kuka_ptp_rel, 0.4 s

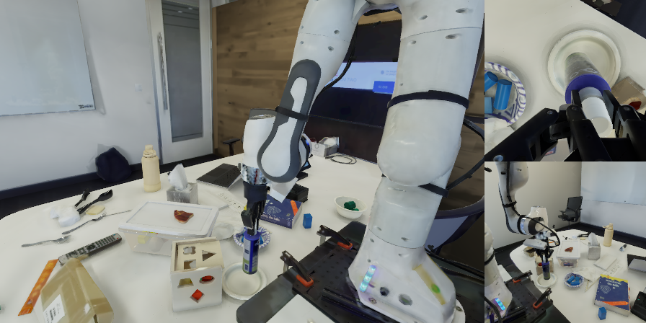R joints 4 6 9 -164 -8 171 -1, 338 95 206, 0 1 -100, -36 93 1, 27. Camera -99 561 659, 68 -64 -34, -67 -74 3

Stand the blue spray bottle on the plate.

PTP_REL {A1 2.85, A2 2.30, A3 -1.90, A4 0.99, A5 -1.63, A6 1.31, A7 2.58}
GRIP(0.0)
